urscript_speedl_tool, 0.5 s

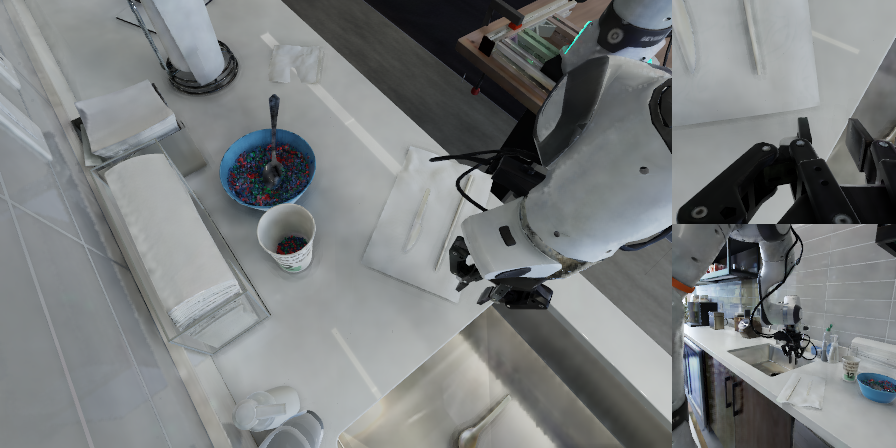R 205 501 138, -8 100 -4, 82 5 -57, 32. Camera 739, 0 90 45, 100 0 0

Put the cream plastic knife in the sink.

speedl(in_tool([0.077, -0.093, 0.007, -0.01, 0.07, -0.13]), a=5)
rq_move(162)
